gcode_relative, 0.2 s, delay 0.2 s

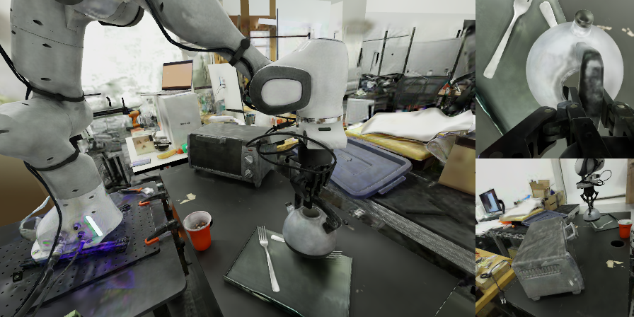R 510 -380 169, -1 -1 -100, 100 9 -1, 22. Camera 176 -647 485, 42 80 -42, 86 -50 -8

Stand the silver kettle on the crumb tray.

G91 G1 X-9.5 Y-14.8 Z-15.5 A0.2 B-0.2 C1.0 S0.0
